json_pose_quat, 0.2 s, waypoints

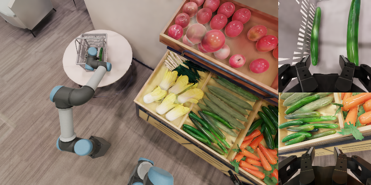R 415 -640 383, 56 36 -74, -5 -88 -47, 42. L 673 782 112, 11 47 -88, 63 -72 -30, 62. Camera 243 -92 1298, 30 20 -93, 56 -83 0
{"right": {"position": [0.415, -0.640, 0.383], "rotation": [0.222, -0.929, 0.095, -0.281], "gripper": 0.042}, "left": {"position": [0.673, 0.782, 0.112], "rotation": [0.210, -0.918, -0.311, -0.132], "gripper": 0.062}}

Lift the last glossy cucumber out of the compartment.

{"right": {"rotation": [0.225, -0.929, 0.096, -0.277]}, "left": {"position": [0.675, 0.766, 0.141], "rotation": [0.222, -0.926, -0.275, -0.135]}}
